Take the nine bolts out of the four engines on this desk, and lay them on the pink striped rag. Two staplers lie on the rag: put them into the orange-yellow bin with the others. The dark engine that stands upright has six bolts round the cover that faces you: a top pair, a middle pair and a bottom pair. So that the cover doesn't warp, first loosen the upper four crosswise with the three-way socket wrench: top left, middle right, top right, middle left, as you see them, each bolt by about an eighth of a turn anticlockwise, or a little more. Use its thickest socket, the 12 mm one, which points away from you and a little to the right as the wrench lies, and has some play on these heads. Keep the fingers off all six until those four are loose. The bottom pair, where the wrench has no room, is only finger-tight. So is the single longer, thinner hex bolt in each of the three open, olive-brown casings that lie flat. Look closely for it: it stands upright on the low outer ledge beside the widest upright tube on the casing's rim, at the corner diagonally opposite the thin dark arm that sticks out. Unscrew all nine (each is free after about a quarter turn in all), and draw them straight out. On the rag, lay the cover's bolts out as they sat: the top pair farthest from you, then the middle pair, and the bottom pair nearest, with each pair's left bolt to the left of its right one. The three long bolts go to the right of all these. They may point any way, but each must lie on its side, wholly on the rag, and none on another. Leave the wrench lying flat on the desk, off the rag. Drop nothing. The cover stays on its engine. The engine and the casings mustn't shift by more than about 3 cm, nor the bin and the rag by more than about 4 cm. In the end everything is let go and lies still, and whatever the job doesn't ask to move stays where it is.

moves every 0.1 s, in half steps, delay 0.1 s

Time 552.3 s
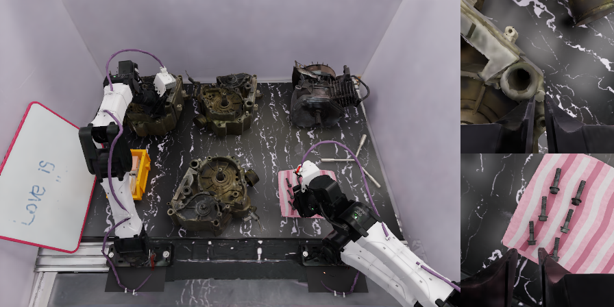C559 R555717336466571562588501547024 L440707420556574536555499417009

L499498503503500501492
R492488510506496503500 L499498503503490501492
R484478516510490506500 L499498503503480501492
R468458533522480510500 L498498504503466501492
R456440547531470517500 L496498505503454501492
R459448541527474514500 L496498505502460499492
R455442545531468517500 L494498506499456498491
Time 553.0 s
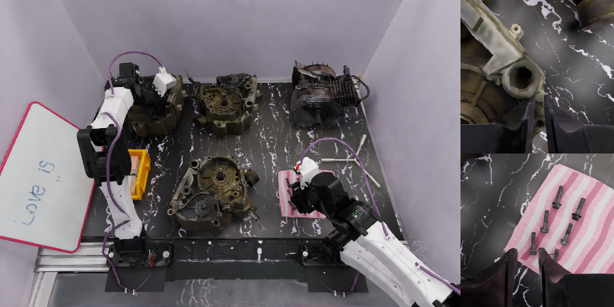C559 R552712341458564565584500554024 L440707420550574545567500426009

R446434546536462518500 L495498508499452498491
R453444539530468515500 L496498505500460500491
R448436542535466516500 L496498505503456501491
R443428545537462520500 L496498505503452501491
R452438537534468517500 L496498505503460501491
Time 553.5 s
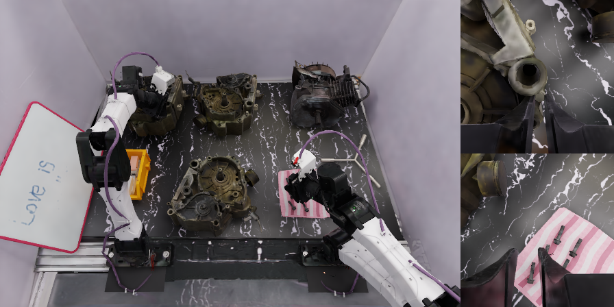C559 R545705348443551565574498567024 L440707420539574555582499443009

R451430543536466518500 L494498506503456501491
R446422542540462520500 L494498506502452499491
R452432533534466517500 L496498505503460501491
R451426538537466520500 L494498506503456501491
R446418539542462519500 L495498503503452498491
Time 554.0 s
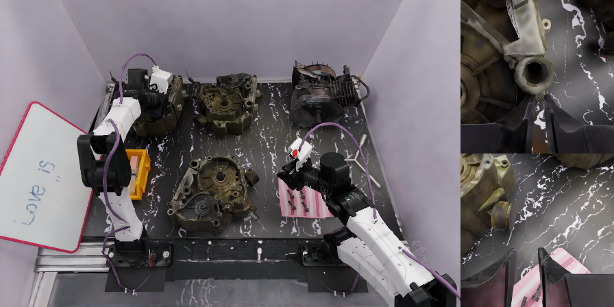C559 R539698356430537561564494577024 L439707421525575561593499463009

R455428529536468518500 L495498503504460500491
R453416535542466519500 L495496503504456500491
R450416534544462520500 L493496504504452500491
R460426526538468517500 L495498503504460500491
R456418531541466518500 L495496503506456499491
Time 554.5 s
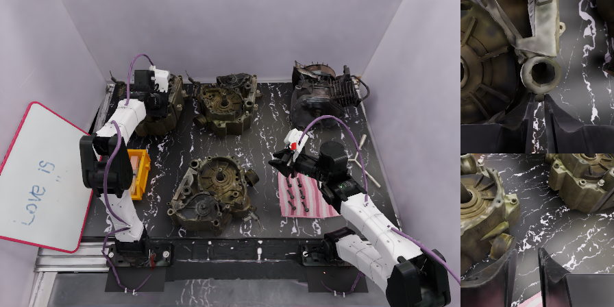C559 R531689364417520552550486585024 L439707421509576565599500487009

R453414530543464518500 L495496503505452497491
R462422522538470517500 L495496503506460499491
R465428523538470517500 L495496503506460499491
R468432517535472516500 L495496503506462499491
R466432518534470515500 L495496503505462497491
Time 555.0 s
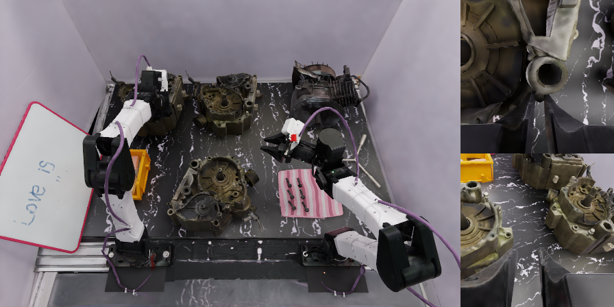C559 R524680371409504540538474589024 L439707420495575566600500508009

R475446513526478513500 L498498504504468500491
R480452505523480512500 L496498505503464498491
R484458500518484510500 L498496504503462501491
R486462504515484510500 L498496504502462499491
R491472501509490507500 L498496504503470501491
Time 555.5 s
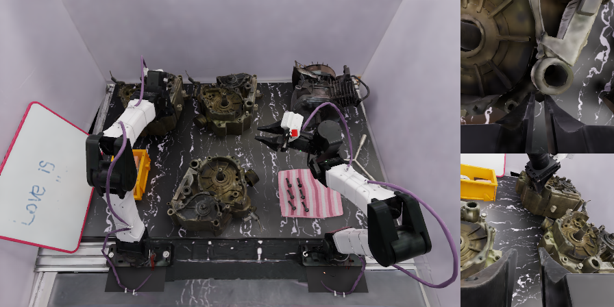C559 R520673374405494529529464589024 L439707420482575564596500527009

R496480498505492504500 L497494502502464499491
R499488494 L497492502502456499491
R501492495 L498490504502452499491
R502498496 L497492502503454501491
L497486502504466500491
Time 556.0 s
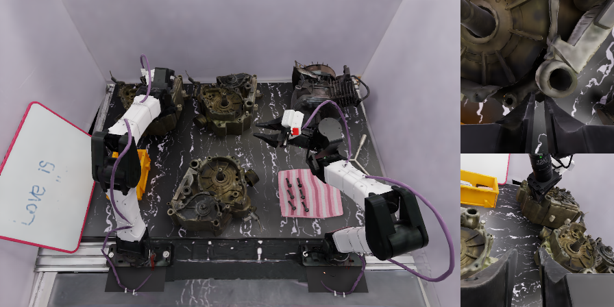C559 R519670374404492526527462588024 L438706420469575558589500547009

L497482502504478500491
L497478502504486500491
L499476503504492502491
L498482501502494503491
L498488501502496503491
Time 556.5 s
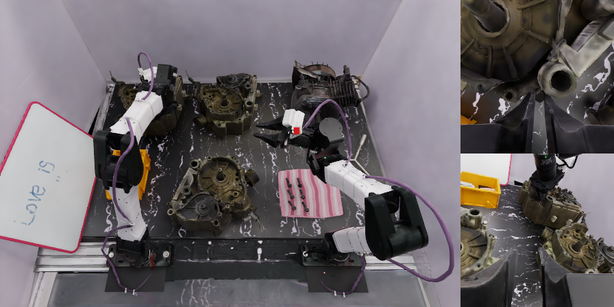C559 R519670374404492525526463589024 L438704420466575557585498553009

L498492501502496503491
L499494503
L498494504
L498494504502496503491
L498494504
L498498504
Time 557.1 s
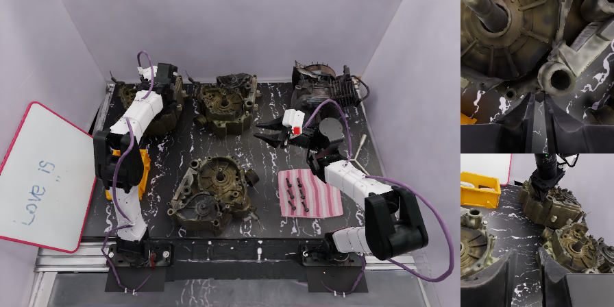C559 R519670374404492525526463589024 L438703420465574557584499554009

hold
hold
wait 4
L498490501
L498478501
L499460498
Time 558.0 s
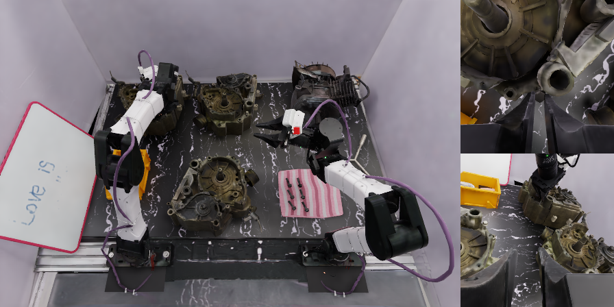C559 R519670374404492525526463589024 L439702420464574556584500555009

L496444493
L496426481
L493418469
L516422453500516500491
L537432441504530500491
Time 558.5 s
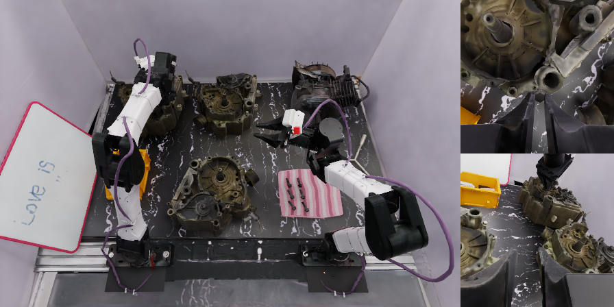C559 R519670374404492525526463589024 L438690422464572559583497555009

L559450428507544500491
L578446428513556499491
L586440442522562494491
L590442452526564494491
L590448456526564494491
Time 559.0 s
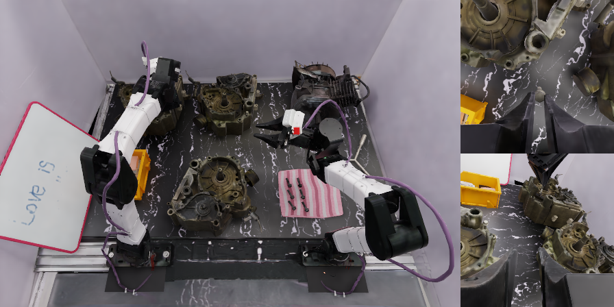C559 R519671374404492525526463589024 L449684409479569569595496532009

L593452457526564494491
L596450457526566494491
L594450454526566494491
L593448452526568494491
L593448449526568494491
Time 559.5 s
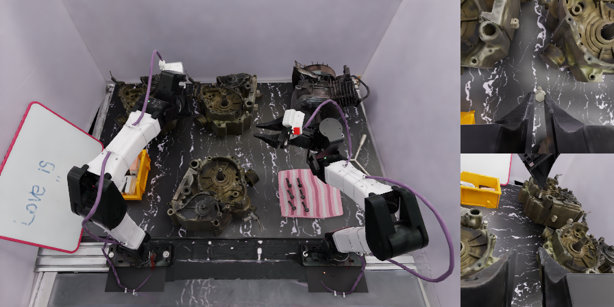C559 R519670374404492525526463589024 L464679401505561579600493499009

L595450448528568493491
L596452446528568493491
L596452443528568493491
L596450443528568493491
L595448441528568493491
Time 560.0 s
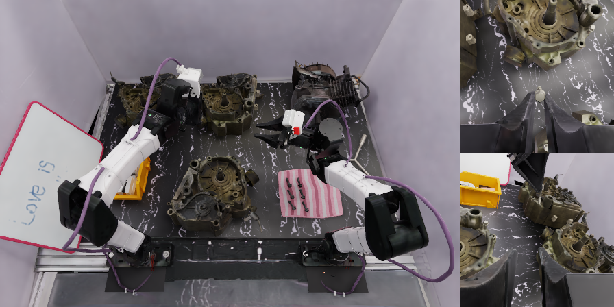C559 R519670374404492525526463589024 L479674393533552578593493465009

L594450440528570493491
L595450437528570493491
L591454437526566494491
L572460446524554493491
L564464451519542493491
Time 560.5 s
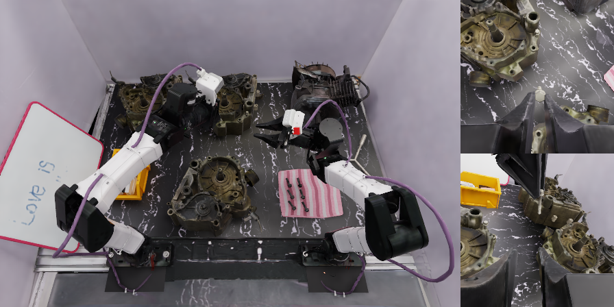C559 R519670374404492525526463589024 L495668385559544567576497435009

L553466457517532493491
L550468459514528492491
L548470463514524492491
L538470470512522493491
L530472475512518493491
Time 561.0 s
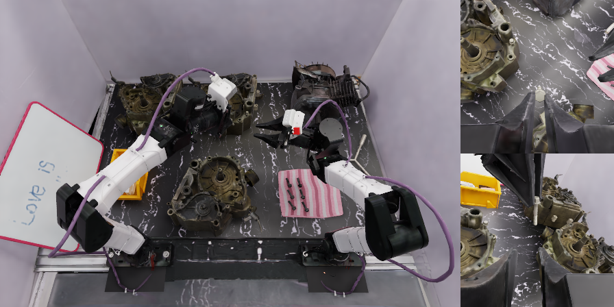C559 R519670374404492525526463589024 L502667380565542563570498429009

L527472479510516494491
L527472482510514494491
L529472483510512494491
L530472484510510494491
L526472489510508494491
